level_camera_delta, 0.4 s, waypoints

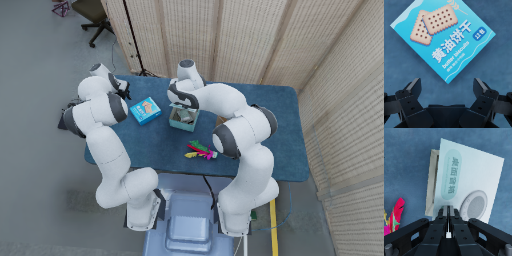R -30 1051 698, -2 100 -4, 15 4 99, 1. L -410 1154 780, 28 96 -5, -15 -1 -99, 75. Camera 1255, 0 89 46, 100 0 0

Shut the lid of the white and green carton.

R498551467504501498499 L499499499500501500500
